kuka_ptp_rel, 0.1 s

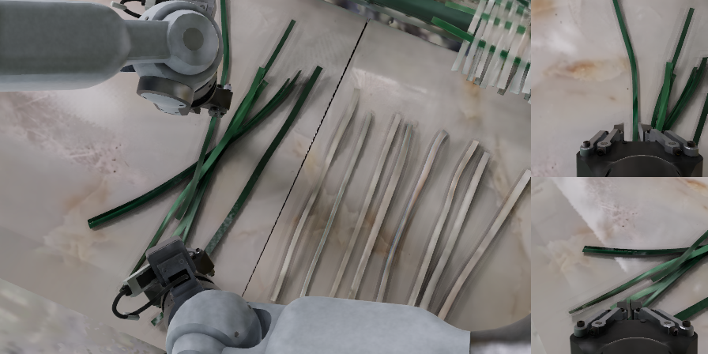R joints -6 76 -82 106 91 -21 50, 281 166 12, 33 44 -84, 80 -60 0, 5. L joints -15 -48 77 -90 -146 19 -60, 491 192 38, 16 3 -99, 17 -98 0, 21. Camera 173 -28 956, 27 11 -96, 37 -93 0

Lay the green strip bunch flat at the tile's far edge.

R: GRIP(4.8)
L: PTP_REL {A1 0.73, A2 -0.14, A3 -0.94, A4 0.39, A5 0.30, A6 0.14, A7 -0.33}
L: GRIP(21.0)
